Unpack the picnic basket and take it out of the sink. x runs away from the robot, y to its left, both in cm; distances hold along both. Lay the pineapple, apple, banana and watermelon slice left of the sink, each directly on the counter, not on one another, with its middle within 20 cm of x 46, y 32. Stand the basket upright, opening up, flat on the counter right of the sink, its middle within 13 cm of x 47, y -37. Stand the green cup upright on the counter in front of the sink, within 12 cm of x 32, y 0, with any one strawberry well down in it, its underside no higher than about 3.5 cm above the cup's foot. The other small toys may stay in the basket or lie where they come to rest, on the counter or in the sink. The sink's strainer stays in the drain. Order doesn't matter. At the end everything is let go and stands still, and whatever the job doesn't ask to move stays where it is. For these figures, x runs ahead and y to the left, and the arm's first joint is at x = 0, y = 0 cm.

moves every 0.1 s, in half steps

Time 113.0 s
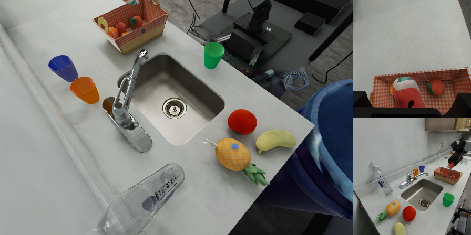C563 R450588425446577533576529558042

R500504500
hold
R517504483500496498490
R533504465500494496490
R550494446500490496490
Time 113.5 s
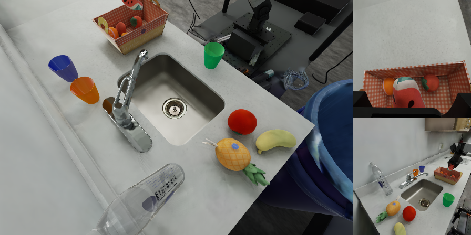C563 R454594424451581533577523559042

R552468431500488504490
R554450427499488508490
R534448453499494510490
R535458459499496508490
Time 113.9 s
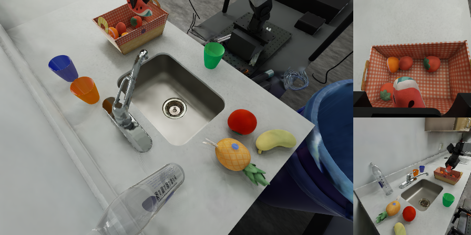C563 R462592412449581529572522566042

R544474454498494504490
R554478447500494502490
R538474455498496504490
R540470450497494506490
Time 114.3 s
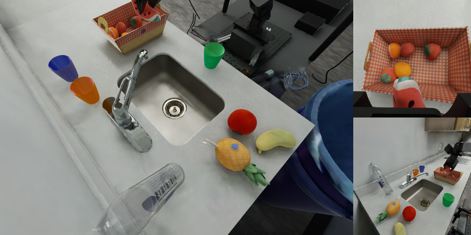C563 R470592404450582527569519570042

R550472450498494502490
R558474445498494502490
R542474454
R544476454498496502490
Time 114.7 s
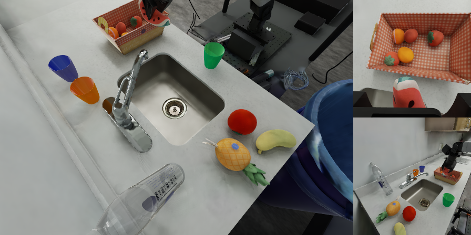C563 R478592395450583524565517574042

R550476454498496502490
R558478449498494500490
R545476458
R546476456496496504490
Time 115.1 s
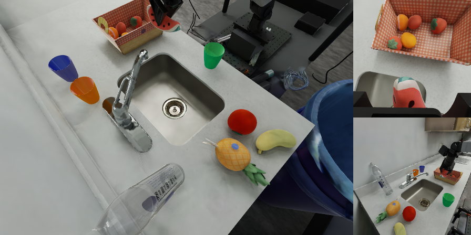C563 R487591387452585522561515578042

R552480455498496502490
R562482451498494502490
R545480458496496504490
R547480458496496504490
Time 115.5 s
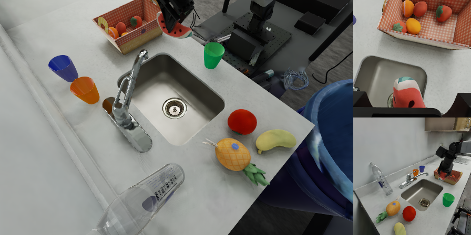C563 R496592379452585520557513581042

R553482457496496502490
R560484455498496502490
R547484460496496502490
R549484460496496504490
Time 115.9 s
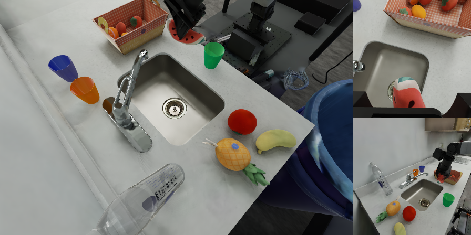C563 R505592371453586518552511585042

R555484459496496504490
R563486457496496502490
R549482462494496504490
R549484464494498504490
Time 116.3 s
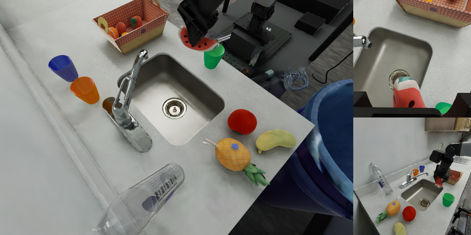C563 R514592364453587516547510588042

R555486463494496504490
R563488459496496502490
R551486464494496503490
R549486464494498504490
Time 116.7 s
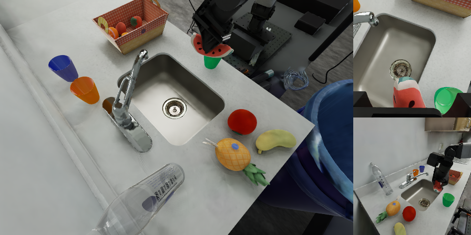C563 R524593358453587514542509590042

R555488459494496504490
R563490459494496504490
R551490464494496504490
R551494468494498503490
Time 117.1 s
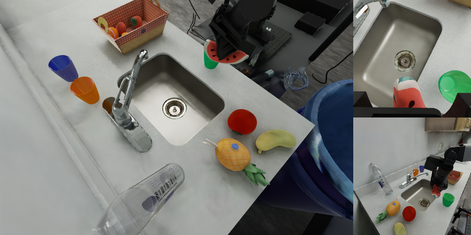C563 R534593351452587510537510592042

R555496465496496502490
R563498461496496502490
R551498466496496502490
R549500462494498503490
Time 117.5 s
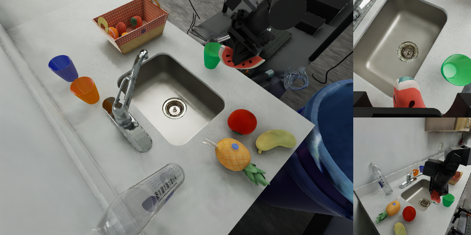C563 R544593346451587507532510594042

R553502457496496502490
R560506453496496502490
R548504454
R546502450494498503490
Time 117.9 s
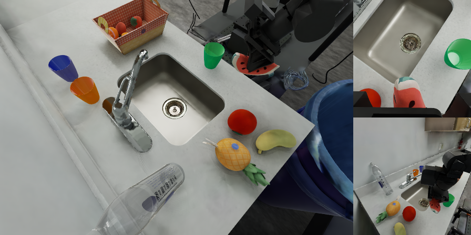C563 R554595341451587506527509596042

R552500447494496503490
R559504441494496504490
R550504450494496503490
R544518452492498503490
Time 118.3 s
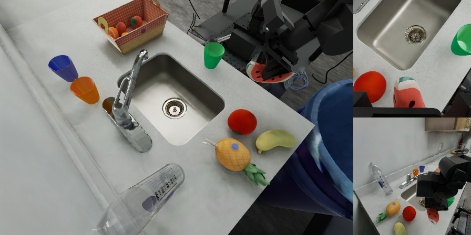C563 R564597335450587503521509597042

R542530454492498503490
R546542448494498503490
R537538461
R522554470
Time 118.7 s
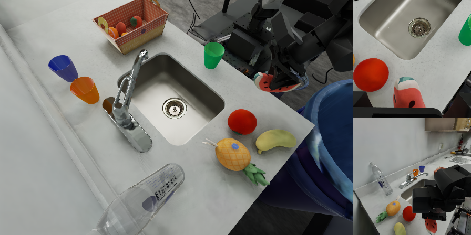C563 R571603330450586501518509598042

R508562475492502501490
R503576488
R502568502
R500556498
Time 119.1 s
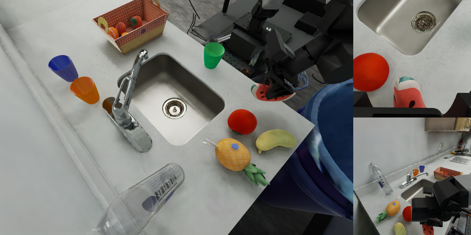C563 R572612328450586498518512598041

R500552496
R500552496
R500548500
R500536498
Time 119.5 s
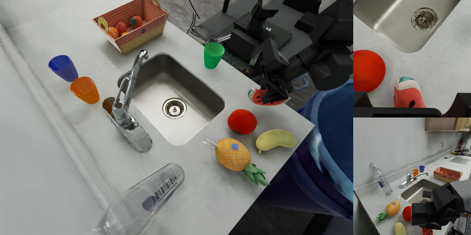C563 R572618328450586499518512598041

R500530498
R500530496
R500532496
R500534498
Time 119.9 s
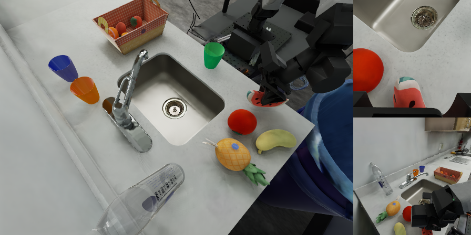C563 R572620327450586498518512598041

R498534498
R498530498
R500524498
R500520498
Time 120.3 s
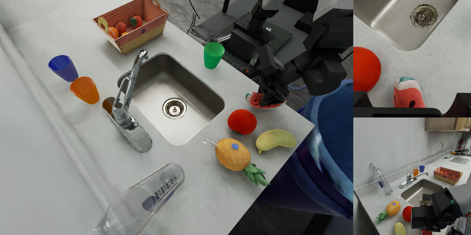C563 R572622328450586499518512598041

R500516498
R500516498
R500516496
R500516496
R500514498500502500521
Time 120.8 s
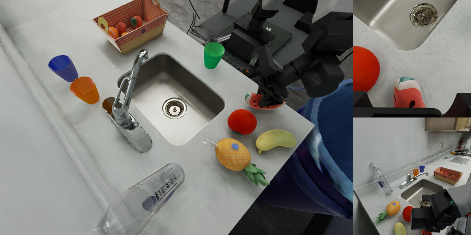C563 R572624327450586499519512598042

R498506498500502500521
R498502500500502500520
hold
hold
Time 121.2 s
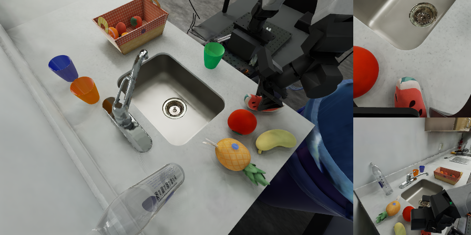C563 R572625327450586500519512597062

hold
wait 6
R502474500
R504450500
R508406495
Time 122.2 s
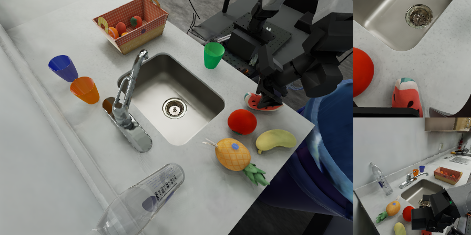C563 R572623330450586504520507598062

R509368483488500501500
R497348488484502503500
R482338500482502504500
R459362516482506504500
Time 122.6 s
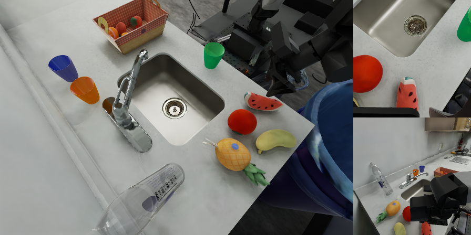C563 R572605331449586506520505598062

R442392525484508503500
R425420540492510503500
R443442533496504502500
R447450533496502504500
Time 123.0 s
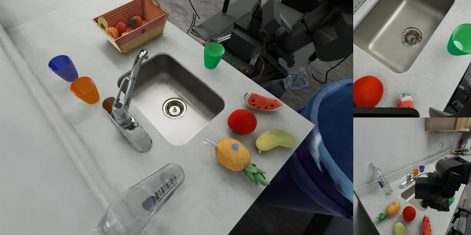C563 R562598336449586508526506596062

R443454541496502504500
R430456554498504504500
R442464549
R444470547500504504500
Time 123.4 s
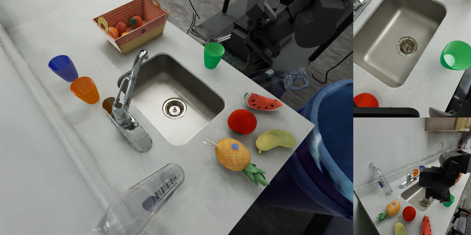C563 R552595343449585512530505595062

R444474549502502502500
R431474558502504502500
R444472547
R448470549500502504500
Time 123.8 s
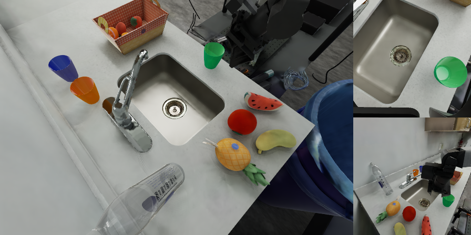C563 R542595349449585517535502594062

R446470551502502504500
R433470558502504504500
R446472549501504506500
R448472549503502506500
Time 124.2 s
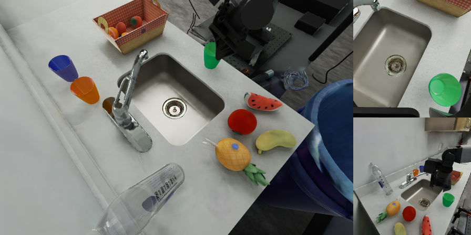C563 R533594356450584521539500592062

R446472553503502506500
R433472560503504506500
R448472551502504504500
R450474550504502504500
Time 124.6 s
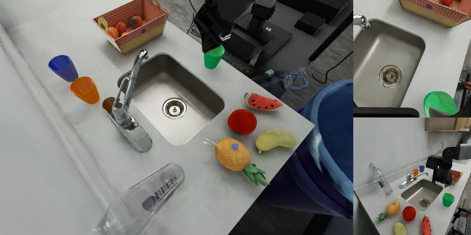C563 R523593364450583526543497590062

R446474549503502506500
R433474558504506506500
R446474547503504506500
R445476543503504506500
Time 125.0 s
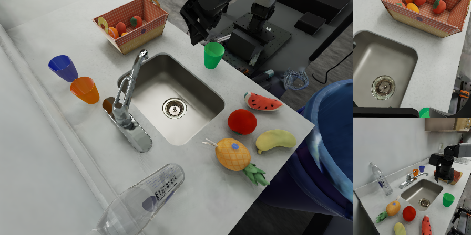C563 R515593372451581532547494588062

R439478541503504506500
R426480548505506508500
R439484539504504506500
R441490541506504505500
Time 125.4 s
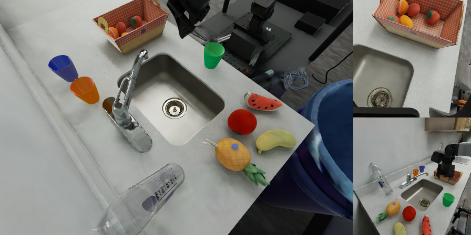C563 R506592379452580536552493585062

R437490541506506505500
R426490552508510505500
R441490543506508505500
R444492545506506505500
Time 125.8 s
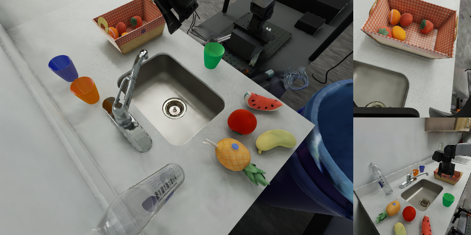C563 R497594387454578542557490582062

R440492545507508507500
R426494554509510507500
R442492547508508505500
R444496547508508505500
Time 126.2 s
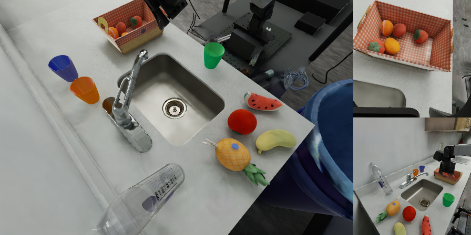C563 R489595395455575548562487577062

R442496549509510507500
R433500558511514509500
R446498549509510507500
R446498549509510507500
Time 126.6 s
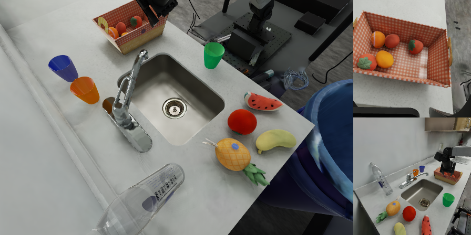C563 R481598402458572555567484572062

R448494545509510507500
R446494547509510507500
R454496546508510505500
R465494539506506503500
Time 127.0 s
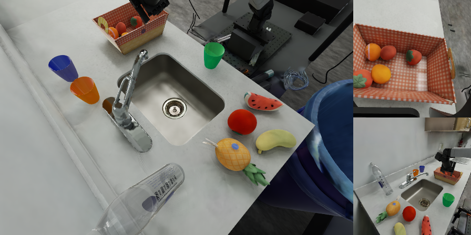C563 R473600408459569560572483567062

R472492530506504501500
R476490526504504502500
R478490524504504502500
R480492524
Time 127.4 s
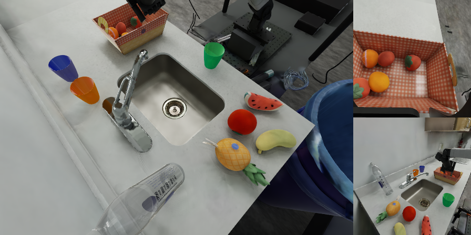C563 R470600411460567562574483565062

R482492524504504502500
R484492521
R484492521504504502500
R486492519
